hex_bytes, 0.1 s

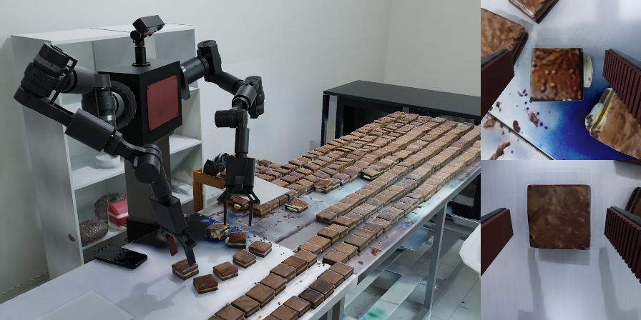R -169 791 1328, 18 96 19, 71 0 -70, 73. L -9 771 1505, -5 85 -52, -100 0 9, 73. Camera 846, 0 34 94, 100 0 0

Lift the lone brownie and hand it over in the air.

8008008008008008002227E27D27E881C7EA7DF227
